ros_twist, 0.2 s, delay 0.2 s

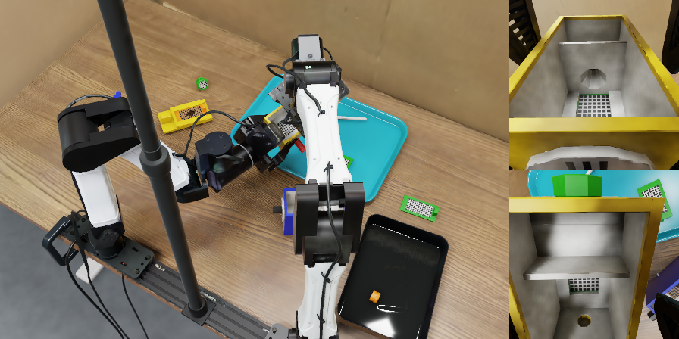R 377 -12 250, 36 24 -90, -31 -88 -36, 89. L 359 20 210, 95 -31 0, -29 -88 -39, 70. Camera -259 -285 1067, 48 29 -83, 51 -86 -1

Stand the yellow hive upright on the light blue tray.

right_twist: {linear: {x: -0.003, y: -0.002, z: 0.011}, angular: {x: 0.00, y: 0.00, z: 0.00}}
right_gripper: {position: 0.090}
left_twist: {linear: {x: 0.040, y: 0.025, z: -0.050}, angular: {x: -0.17, y: 0.14, z: 0.27}}
left_gripper: {position: 0.029}
